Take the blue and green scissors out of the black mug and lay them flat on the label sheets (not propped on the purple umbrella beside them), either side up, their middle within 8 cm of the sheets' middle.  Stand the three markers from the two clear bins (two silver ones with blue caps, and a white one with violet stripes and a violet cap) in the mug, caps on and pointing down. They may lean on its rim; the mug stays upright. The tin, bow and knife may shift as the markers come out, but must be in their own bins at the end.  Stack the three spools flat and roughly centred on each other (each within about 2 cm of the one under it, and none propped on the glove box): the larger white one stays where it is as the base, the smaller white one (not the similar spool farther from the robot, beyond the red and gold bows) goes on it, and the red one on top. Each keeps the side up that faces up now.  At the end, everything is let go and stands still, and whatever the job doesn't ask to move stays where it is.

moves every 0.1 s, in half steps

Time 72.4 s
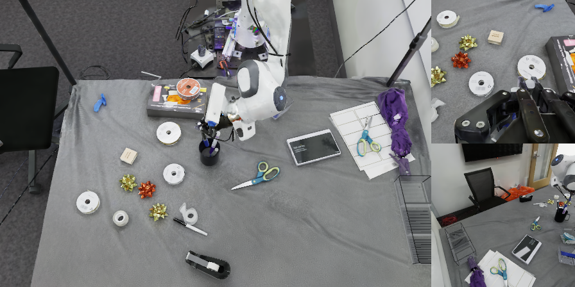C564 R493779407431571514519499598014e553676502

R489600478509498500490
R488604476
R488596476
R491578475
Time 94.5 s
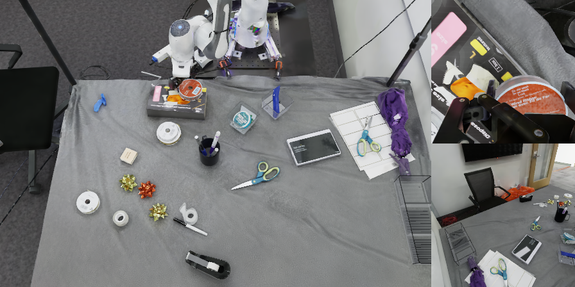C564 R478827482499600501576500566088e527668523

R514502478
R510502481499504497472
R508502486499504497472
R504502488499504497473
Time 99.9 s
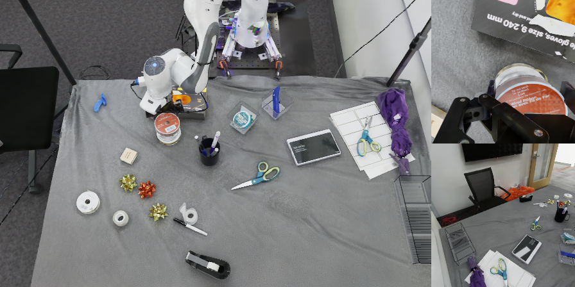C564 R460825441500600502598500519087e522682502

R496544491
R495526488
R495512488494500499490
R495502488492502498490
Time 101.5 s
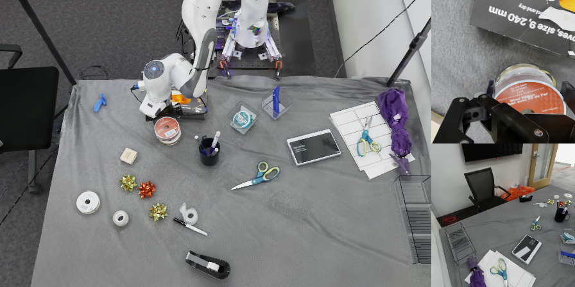C564 R459830439500600500598500519088e519685500

hold
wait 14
R499482515
R496468529
R494432533
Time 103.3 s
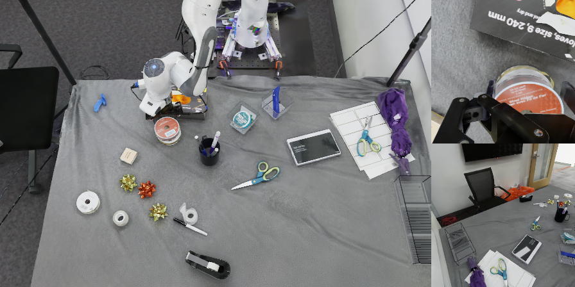C564 R459828441500600500598500519088e520683502

R494400533
R500380525
R505374521
R509388516
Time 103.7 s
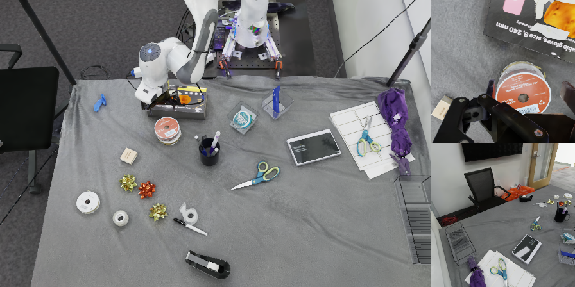C564 R457812442500600497598500519088e523676510

R509404516506498501500
R508432515506500501500
R506450514508502502500
R501474514509502500500
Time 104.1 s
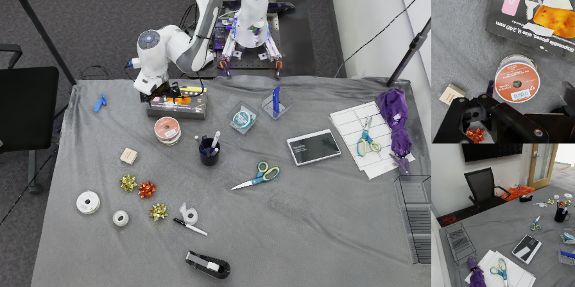C564 R458801443500600497598500520088e527671516

R500488513509502500500
R498498512509502500500
R496500512508502502500
R496500512508502502500
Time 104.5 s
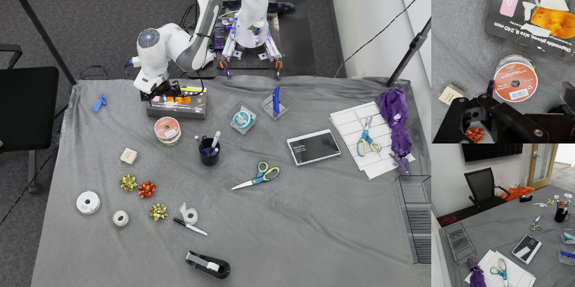C564 R459800443501600497598500520088e527670517

R494500511508502502500
R496498507506502501500
R496498503
R496498498
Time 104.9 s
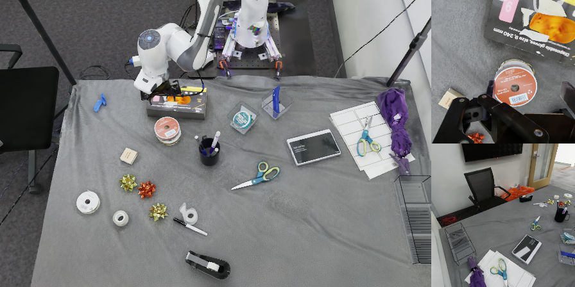C564 R459801445500600500598500520088e527670517

R496496495
R496498495
R496498495
hold
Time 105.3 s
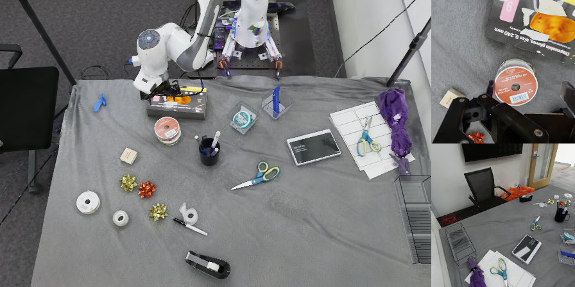C564 R458800444500600500598500519088e527670517

hold
hold
R500504500
R500504500
R500504500
R500504500
R500504500
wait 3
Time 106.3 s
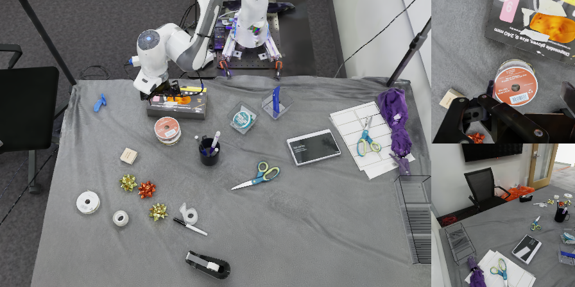C564 R458800444500600501598500519088e527671516

hold
hold
hold
hold
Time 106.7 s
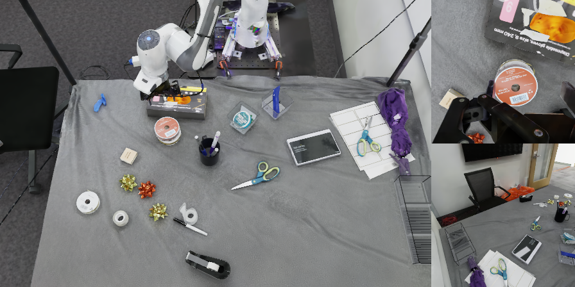C564 R458800445500600501598500519088e527671516

hold
hold
hold
hold
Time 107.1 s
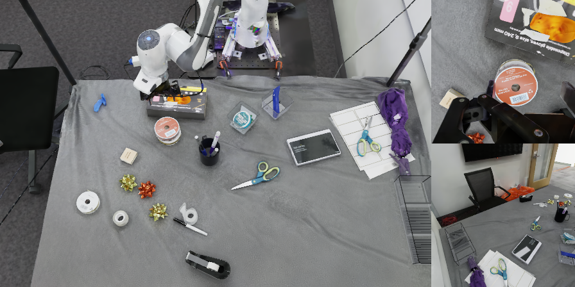C564 R458800444500600500598500519088e527671516

hold
hold
hold
hold
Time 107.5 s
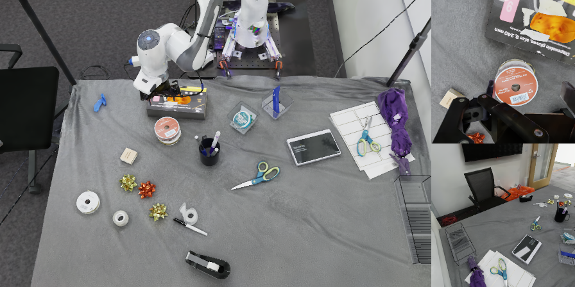C564 R458800444500600500598500519088e527671516

done
